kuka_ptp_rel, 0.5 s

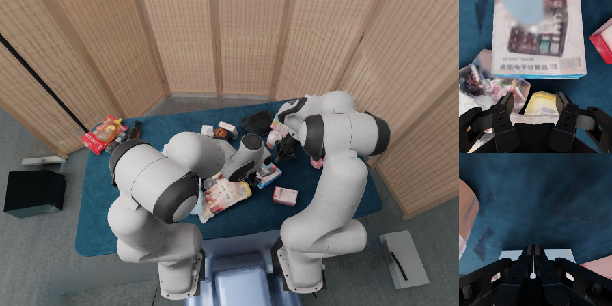R joints -5 22 -2 -131 32 123 -22, 426 -213 38, -33 47 -82, -81 -58 -1, 1. L joints 1 2 -46 -151 8 154 -41, 311 -54 93, 5 0 -100, -82 -57 -4, 56. Camera -165 31 1162, 49 -1 -87, -4 -100 -2

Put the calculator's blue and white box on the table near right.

R: PTP_REL {A1 0.65, A2 -1.86, A3 0.73, A4 -2.14, A5 0.64, A6 0.67, A7 0.71}
R: GRIP(0.2)
L: PTP_REL {A1 -1.62, A2 3.59, A3 1.97, A4 2.91, A5 5.07, A6 -0.44, A7 -3.80}
